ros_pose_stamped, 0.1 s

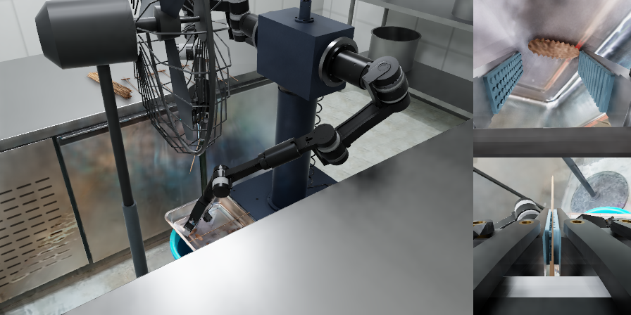R 418 -31 741, 40 68 -61, 30 -73 -61, 1. L 496 -16 344, 23 -33 -91, 86 51 3, 54. Camera 1024 1099 1522, -46 -69 -56, -83 56 0
right_pose: {position: {x: 0.4176, y: -0.0311, z: 0.7410}, orientation: {x: -0.895, y: -0.068, z: -0.253, w: 0.362}}
right_gripper: {position: 0.0012}
left_pose: {position: {x: 0.4963, y: -0.0159, z: 0.3437}, orientation: {x: 0.489, y: 0.847, z: -0.089, w: 0.187}}
left_gripper: {position: 0.0539}

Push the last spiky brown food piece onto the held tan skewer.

right_pose: {position: {x: 0.4176, y: -0.0311, z: 0.7410}, orientation: {x: -0.894, y: -0.068, z: -0.253, w: 0.363}}
right_gripper: {position: 0.0000}
left_pose: {position: {x: 0.4916, y: -0.0160, z: 0.3432}, orientation: {x: 0.500, y: 0.842, z: -0.088, w: 0.184}}
left_gripper: {position: 0.0551}
